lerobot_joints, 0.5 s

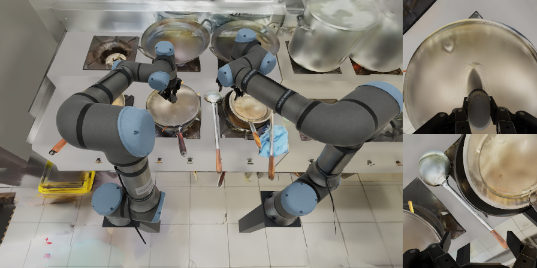R joints -56 -103 -94 -76 101 70, 505 -122 218, -16 11 -98, -60 -80 1, 88. L joints -97 -104 -103 -63 90 -55, 534 162 163, 0 0 -100, 74 -67 0, 35. Camera -173 32 1069, 48 -2 -88, 0 -100 2
{"right_j1.pos": -55.8, "right_j2.pos": -103.3, "right_j3.pos": -94.4, "right_j4.pos": -76.4, "right_j5.pos": 100.6, "right_j6.pos": 70.1, "right_grip.pos": 100, "left_j1.pos": -96.9, "left_j2.pos": -104.1, "left_j3.pos": -102.6, "left_j4.pos": -63.3, "left_j5.pos": 90.3, "left_j6.pos": -55.1, "left_grip.pos": 40}

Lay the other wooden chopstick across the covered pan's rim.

{"right_j1.pos": -55.7, "right_j2.pos": -103.4, "right_j3.pos": -94.2, "right_j4.pos": -76.4, "right_j5.pos": 100.6, "right_j6.pos": 70.1, "right_grip.pos": 100, "left_j1.pos": -96.8, "left_j2.pos": -104.1, "left_j3.pos": -102.6, "left_j4.pos": -63.4, "left_j5.pos": 90.1, "left_j6.pos": -55.0, "left_grip.pos": 85}
